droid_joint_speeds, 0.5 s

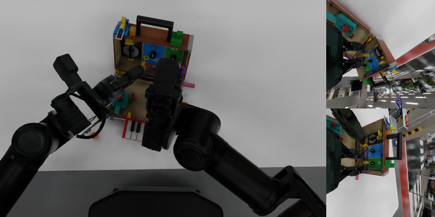R joints -35 -15 54 -93 -78 24 -78, 537 -27 74, 69 -13 -71, -17 -98 1, 15. L joints -22 34 -35 -95 114 19 33, 542 55 78, 60 -54 -59, 26 -56 78, 15. Camera 303 -1 843, 17 -1 -98, 2 -100 2

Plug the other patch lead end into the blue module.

[0.00, 0.01, 0.00, -0.01, 0.00, -0.01, -0.05, 1.00, 0.00, 0.00, 0.00, 0.00, 0.00, 0.00, 0.00, 1.00]
